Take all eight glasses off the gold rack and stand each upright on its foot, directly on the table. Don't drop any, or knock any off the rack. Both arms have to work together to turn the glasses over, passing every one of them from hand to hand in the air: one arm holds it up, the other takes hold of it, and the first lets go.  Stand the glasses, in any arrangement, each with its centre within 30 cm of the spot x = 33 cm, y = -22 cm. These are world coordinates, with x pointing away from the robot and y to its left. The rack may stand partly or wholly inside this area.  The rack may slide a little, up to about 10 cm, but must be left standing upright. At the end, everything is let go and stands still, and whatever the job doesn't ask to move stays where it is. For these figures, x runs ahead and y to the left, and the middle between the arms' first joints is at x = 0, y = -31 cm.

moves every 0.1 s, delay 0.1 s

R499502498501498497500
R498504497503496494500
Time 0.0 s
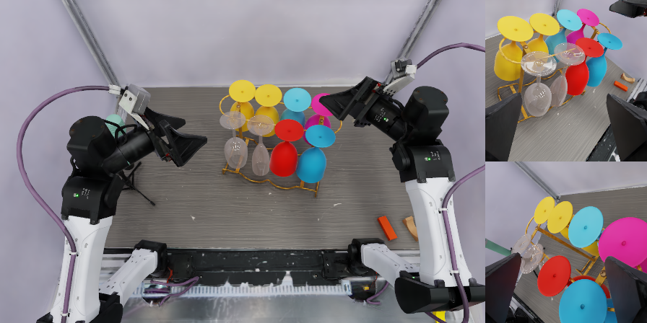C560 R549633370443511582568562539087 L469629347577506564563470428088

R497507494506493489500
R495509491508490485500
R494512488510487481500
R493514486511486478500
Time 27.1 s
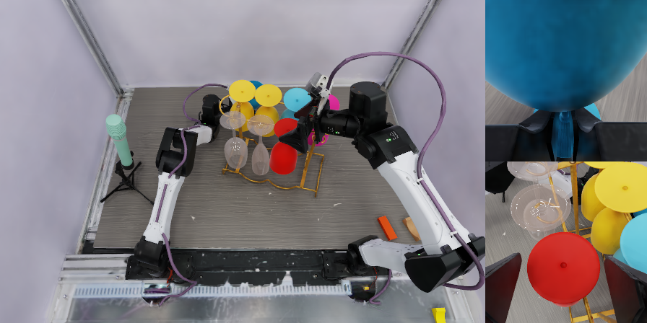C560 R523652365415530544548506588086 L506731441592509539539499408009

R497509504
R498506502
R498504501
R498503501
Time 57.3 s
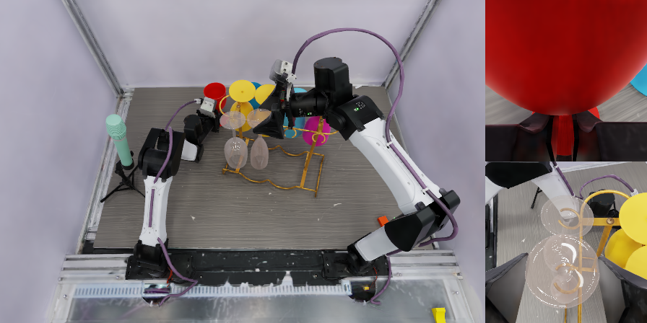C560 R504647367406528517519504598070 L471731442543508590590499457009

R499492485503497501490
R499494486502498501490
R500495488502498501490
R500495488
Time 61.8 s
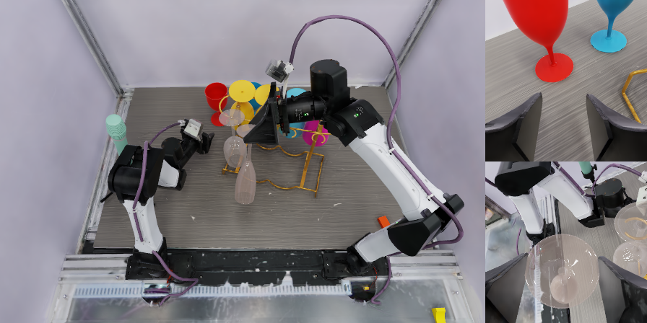C560 R497639353402520503513548587070 L461713407551502586585512449046

R489487495487498504490 L495454474521505505500
R488488495487498504490 L496456472520505505500
R487487496485498504490 L495455464521506506500
R488489496487498504490 L495458471519505505500
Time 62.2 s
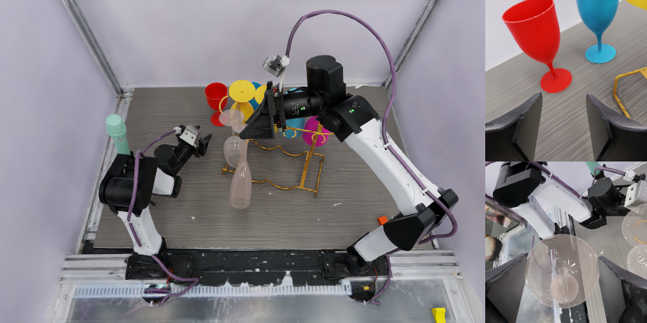C560 R495637353402519501512559580070 L461704399555493583582523447046

R488489497486499504490 L496456471520505506500
R488487497486499504490 L497458470519505506500
R487486497484498504490 L497458464519506507500
R488487497488498504490 L497464471517505506500
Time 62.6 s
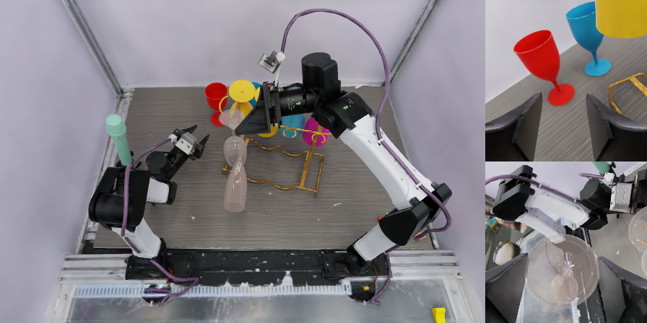C560 R492636354401517499511569571070 L461693391560483578578535447046

R488488497486498503490 L498465471517504506500
R488488497485498503490 L499468470516505507500
R487486497484498503490 L499466465517505507500
R489489497487498503490 L498471472514504506500
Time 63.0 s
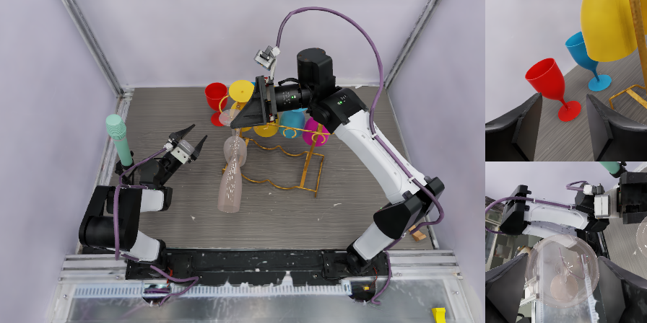C560 R490634355401515496510578561070 L461681383566474571572547450046

R489489497486498503490 L499474473513504506500
R488488497485498503490 L500479474511504507500
R487486498484498503490 L500477471512504508500
R489488497487498502490 L500482476509503506500
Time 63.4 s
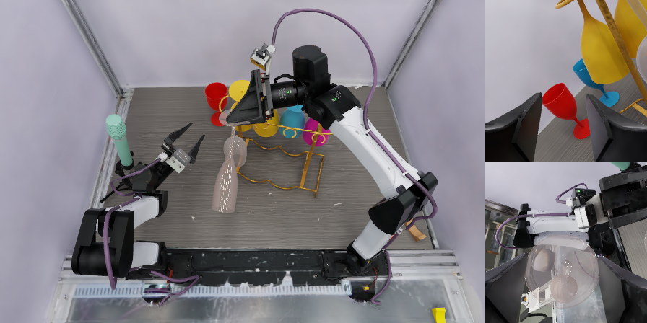C560 R487633356401513494509586550070 L462670375571467562567559455046

R489489498486498502490 L501482477509503506500
R489488498485497502490 L502484479509504507500
R487488498484497502490 L502479477510504508500
R486488499482497502490 L503470475514505508500
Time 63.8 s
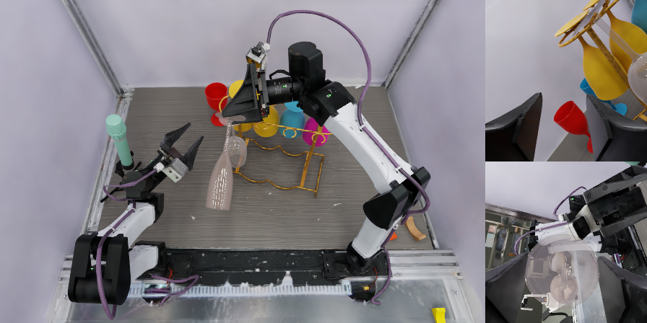C560 R485631358401512492508592538070 L463662367575464555562567460046

R486489499482497502490 L504465475516505509500
R487488498483497502490 L504464479516505508500
R488487499483498502490 L505463480516505509500
R488486499482498502490 L506463480517506509500
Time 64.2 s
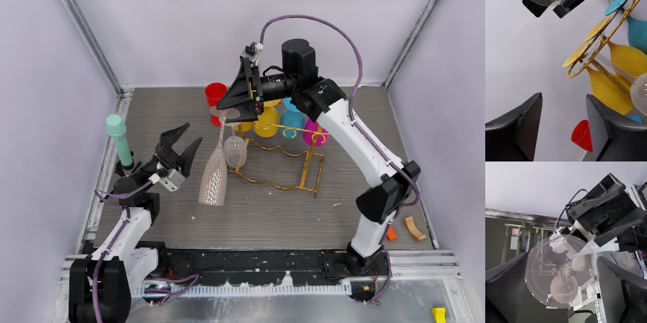C560 R482630360401510489507597522070 L465650360581461543554578468046

R489487498484498502490 L505468483515505508500
R488488499484497501490 L506467484516505509500
R488489498485497501490 L506467485517506509500
R490490498487497501490 L505469486516505507500
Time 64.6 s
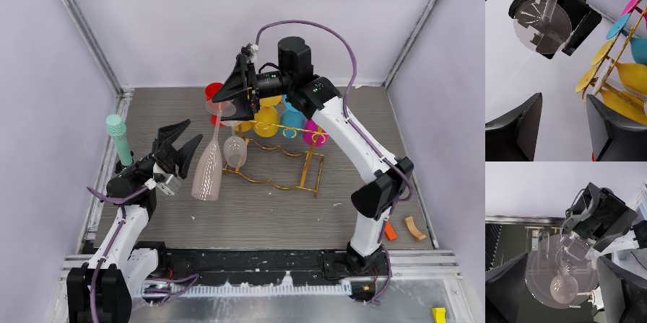C560 R480628361401507487506599508070 L468640354587462531545586477046

R491492497488498501490 L506473489515505507500
R492491497489498501490 L506480492511505506500
R492490497491498501490 L506482496509505505500
R492491496493498501490 L505485496508504504500
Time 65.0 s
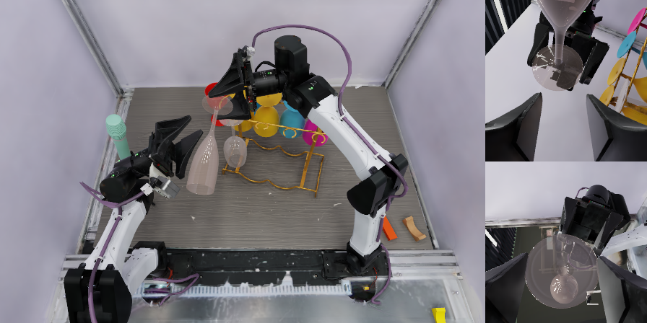C560 R478627362401506485507600497070 L470632350591464521538592489046

R493493496494498501490 L505487497506504503500
R493495495495499501490 L505489497504504502500
R494495496495499501490 L506489498503504502500
R494495496496499501490 L506491499501504501500
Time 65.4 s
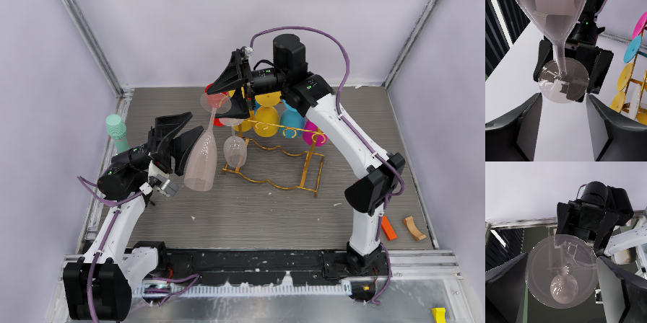C560 R478626362401505484507600493070 L471628349593466516535594495046

R494496496496499500490 L507492499501504501500
R494497497496499500490 L506493500500504501500
R494497496497499500490 L504495501
R494498496 L502496502
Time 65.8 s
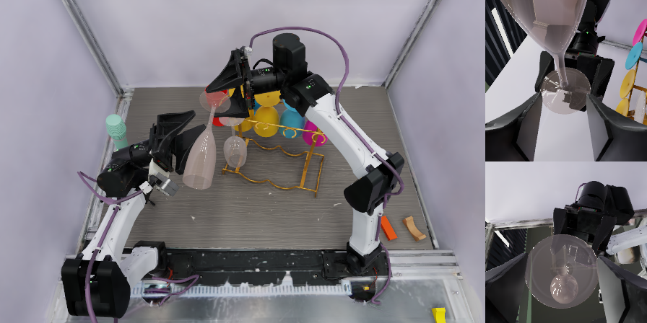C560 R477625363401505484506599491070 L473626349594468512533594496046

R495498495 L501498502
R495498496 L501498502
R497499498 L501498502
L500498502
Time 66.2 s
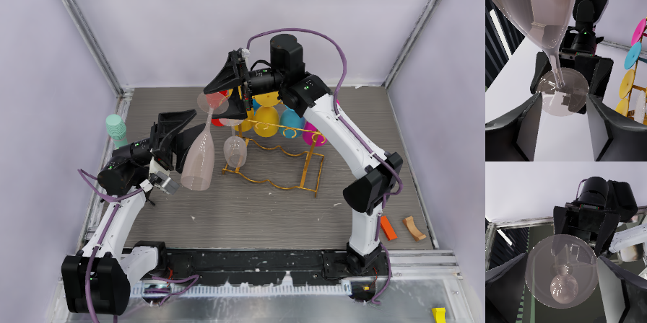C560 R476625361402505482507599489070 L473627349594469511532595495046

R500500502 L500498502
R500500502 L500498502
hold
hold
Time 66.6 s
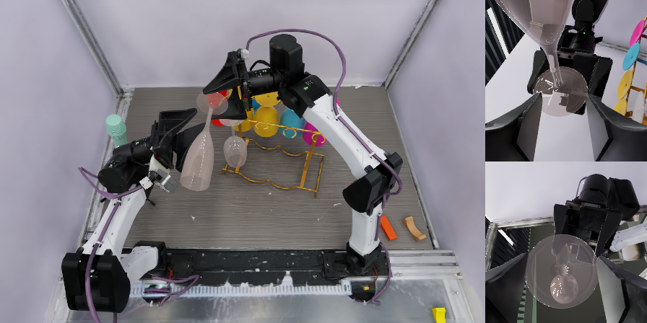C560 R476625361402505482507599488070 L473627350594468511532594493046

hold
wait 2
L507495499501503499500
L512492498501505499500
L515490498501507499500
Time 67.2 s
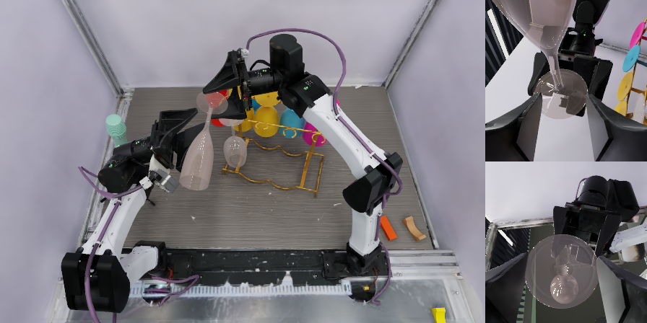C560 R476625361402505483507599489070 L475625349595468508532594493046

L509493500501504499500
L507496502501503499500
L507497501500503499500
L508494499501503499500
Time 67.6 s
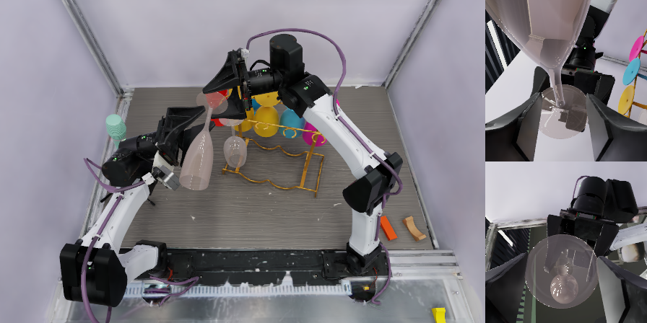C560 R476625361402505483507599489070 L479624349595468502532594491046

L508493498502503499500
L506495500
L506496501501502499500
L506497502501502499500
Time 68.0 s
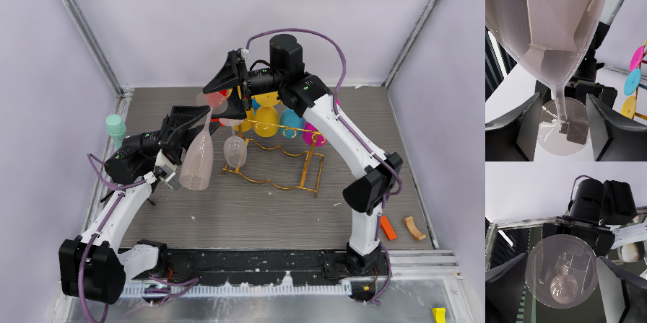C560 R476625361402505483507599489070 L481623347595468498532594491046

L504497503
L501498503
L499498501
L499498500
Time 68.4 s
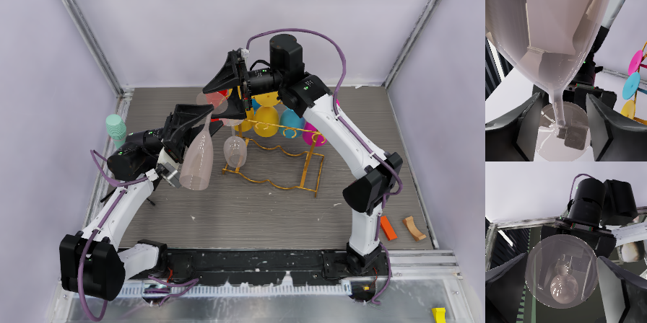C560 R476625361402505483507599489070 L483622348595468496531594490046

L499498501
L499498501
L499498501
L499498501
L499498501
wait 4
